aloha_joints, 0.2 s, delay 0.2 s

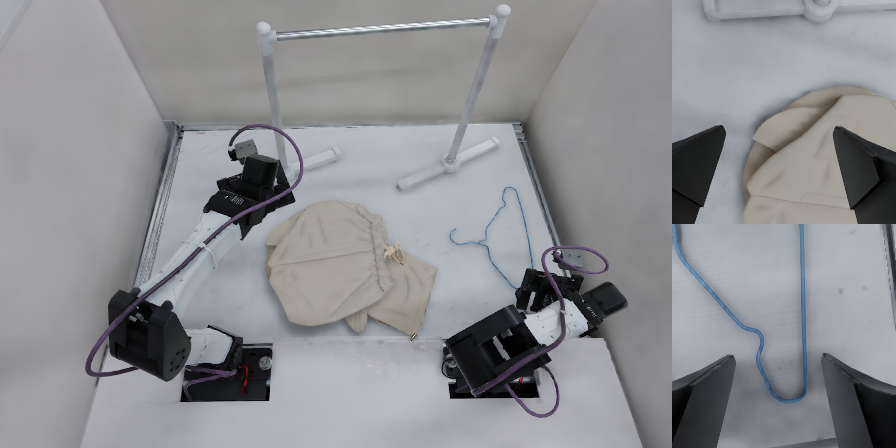R joints -68 51 20 -30 -39 -47, 150 -439 43, 72 -10 -69, -16 -99 -2, 72. L joints -23 75 64 -35 -25 -34, 343 221 190, 73 15 -66, 31 -94 13, 87. Camera -161 47 956, 49 0 -87, -1 -100 -1
[-0.396, 1.316, 1.117, -0.602, -0.435, -0.589, 1.00, -1.181, 0.895, 0.356, -0.520, -0.682, -0.825, 0.82]

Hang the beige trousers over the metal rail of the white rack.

[-0.396, 1.316, 1.117, -0.602, -0.435, -0.589, 1.00, -1.235, 0.821, 0.601, -0.909, -0.730, -0.893, 0.83]
